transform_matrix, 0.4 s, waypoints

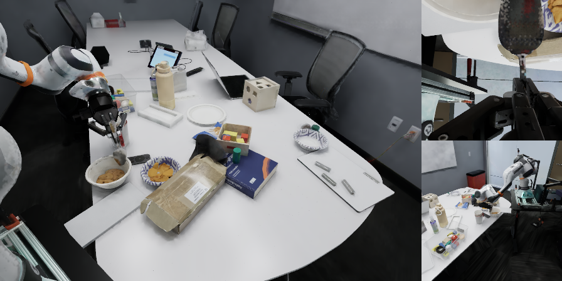R 392 268 177, -27 -77 -58, 94 -34 0, 8. Camera 93 -330 639, 65 46 -61, 60 -80 3
matrix: 0.198 0.942 -0.272 0.392 0.545 -0.336 -0.768 0.268 -0.815 0.004 -0.580 0.177; gripper: 0.008

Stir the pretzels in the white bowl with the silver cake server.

matrix: 0.202 0.941 -0.272 0.397 0.539 -0.338 -0.771 0.277 -0.818 0.009 -0.576 0.172; gripper: 0.000
